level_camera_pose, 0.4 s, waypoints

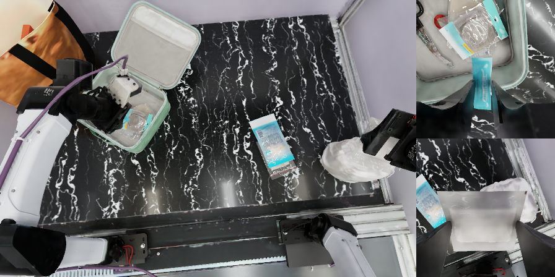R 398 497 105, 21 75 63, 95 0 -31, 85. L -267 629 197, 23 94 25, 71 1 -70, 22. Camera 768, 0 97 23, 100 0 0
R600624276521575563595500469085 L433657299523594525571501430022

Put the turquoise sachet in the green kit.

R600624276521575563595500469079 L416660315519596519571500429000
